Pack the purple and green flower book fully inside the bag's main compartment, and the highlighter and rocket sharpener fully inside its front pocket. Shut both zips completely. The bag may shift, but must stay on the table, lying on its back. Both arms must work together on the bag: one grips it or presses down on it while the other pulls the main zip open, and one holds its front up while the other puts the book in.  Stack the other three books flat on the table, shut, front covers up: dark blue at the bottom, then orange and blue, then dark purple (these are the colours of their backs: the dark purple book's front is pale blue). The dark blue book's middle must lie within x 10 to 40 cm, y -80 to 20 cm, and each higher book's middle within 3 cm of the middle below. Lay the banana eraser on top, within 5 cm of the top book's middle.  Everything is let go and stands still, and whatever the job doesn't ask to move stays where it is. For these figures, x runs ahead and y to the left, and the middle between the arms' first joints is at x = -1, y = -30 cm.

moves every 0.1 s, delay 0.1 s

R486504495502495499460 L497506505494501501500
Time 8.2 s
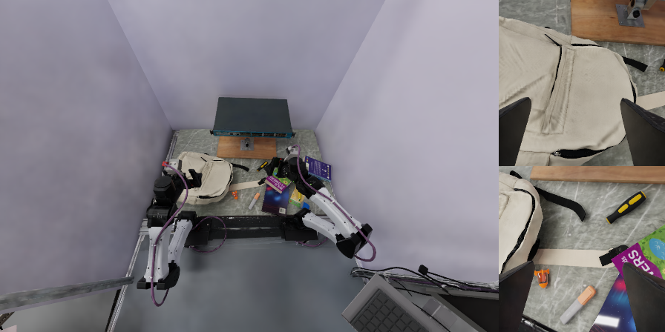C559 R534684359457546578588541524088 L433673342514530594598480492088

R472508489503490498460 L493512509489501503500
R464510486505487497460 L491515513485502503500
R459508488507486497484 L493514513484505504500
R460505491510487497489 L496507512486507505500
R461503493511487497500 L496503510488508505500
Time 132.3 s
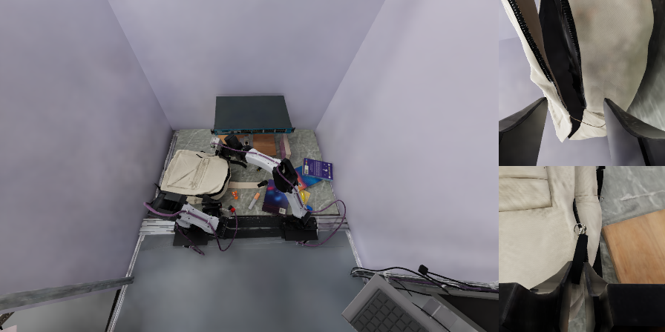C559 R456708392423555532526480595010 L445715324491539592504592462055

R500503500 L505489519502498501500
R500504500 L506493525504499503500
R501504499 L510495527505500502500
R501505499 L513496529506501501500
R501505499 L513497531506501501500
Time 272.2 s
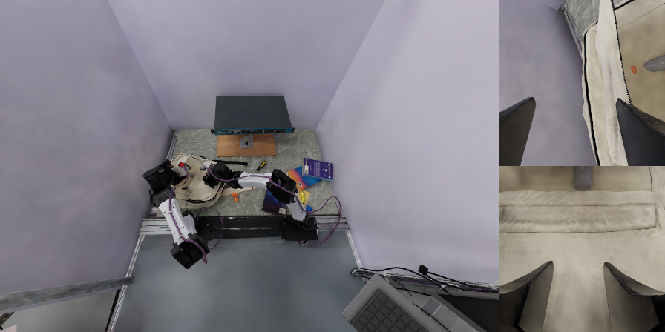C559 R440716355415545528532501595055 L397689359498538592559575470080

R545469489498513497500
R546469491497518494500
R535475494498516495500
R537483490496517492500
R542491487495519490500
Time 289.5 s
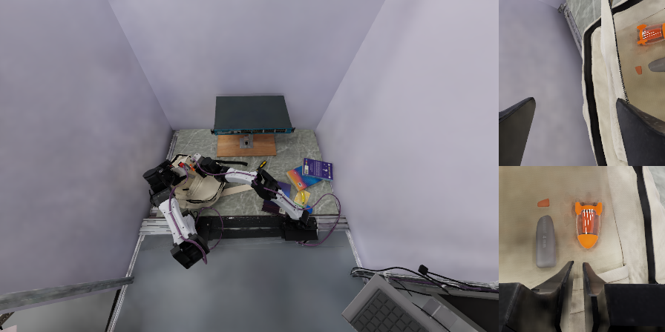C559 R421721371417539539542500591009 L397689358498538592559575470080

R499501476501490501500
R493501479502491502500
R487500484502492502500
R483502486502493502500
R479502489502493502500
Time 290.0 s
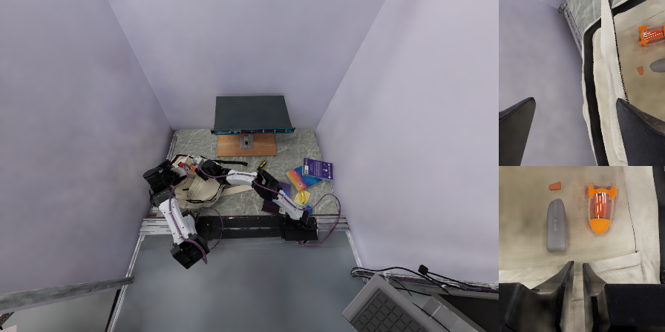C559 R421723368416541535539501592009 L397689358498538592559575470080

R477505492502494501500
R479510495501495499500
R482513498500496498500
R491514498500496496500
R498513498500497496500
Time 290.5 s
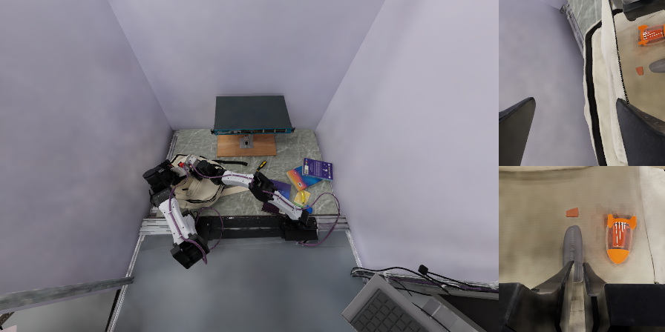C559 R412721367413536533536501593009 L397688359498538593559576471080

R502511497500497496500
R502510497500497497500
R514504495500497497500
R525498492500497497500
R537490489500497497500
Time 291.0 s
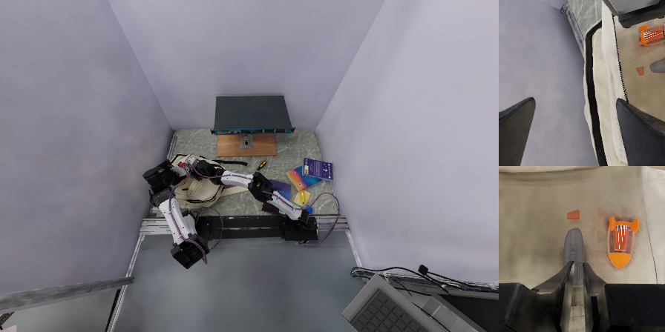C559 R412722366413537532535501594009 L397688359498538593559576471080

R544476489501498498500
R552462490
R556453490
R539453497503499503500
R521451504505499506500
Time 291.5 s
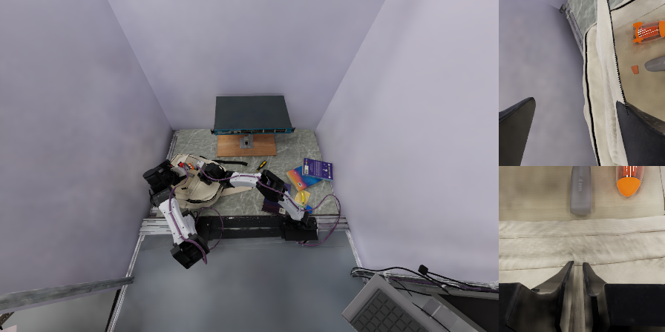C559 R430722359416546529533502594009 L397688359498538593559575471080

R505457508506499508500
R503473506505499506500
R503477505504499505500
R503477505504499505500
R502477505504499505500
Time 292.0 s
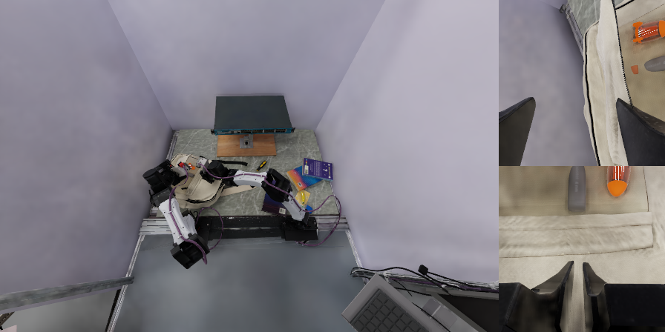C559 R433716359415544529533501594009 L397688359498538592559575471080

R501477505504500505500
R499480504503500505500
R498488501502500504500
R499498500
R500506499
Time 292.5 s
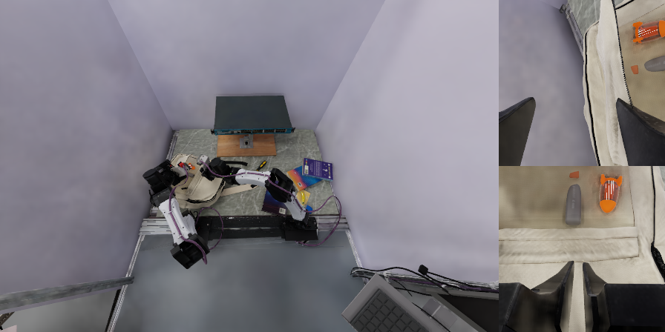C559 R433709360413538530533500594009 L397688359498538592559575471080

R500507499
R500505499
R500505500
R500505500
R500505499
R500505499
R500504500
R500504500
R500504500
R500504500
R500504500
R500504500
R500504500
R486510502499501497529
R473515505498502496529
